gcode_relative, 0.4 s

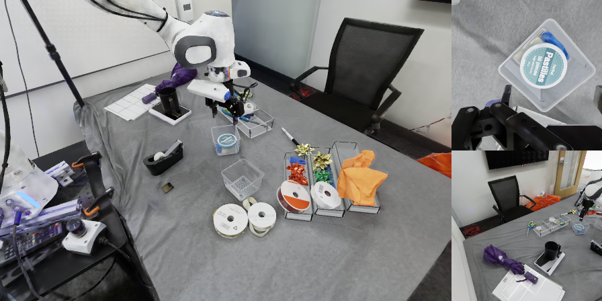R 640 -136 134, 0 0 -100, -32 95 0, 87. Camera 269 -724 620, 39 63 -67, 82 -57 -6

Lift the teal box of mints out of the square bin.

G91 G1 X-3.0 Y-1.7 Z-56.1 A0.0 B-0.2 C0.6 S82.0
